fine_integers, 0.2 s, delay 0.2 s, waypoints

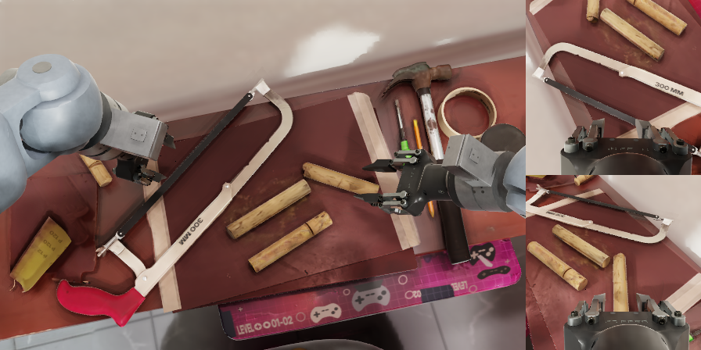R 377 -133 49, 31 56 -77, 87 -49 0, 43. L 450 153 88, 6 -26 -96, -87 45 -18, 44. Camera 137 66 1002, 28 -5 -96, -18 -98 0
37652,-13315,4862,-22990,-13495,-8369,4335,45008,15324,8821,15538,-26031,3932,4362

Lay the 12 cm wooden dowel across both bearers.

38221,-12519,4411,-22950,-13484,-8487,4444,46853,18400,8867,13998,-27623,2979,4422
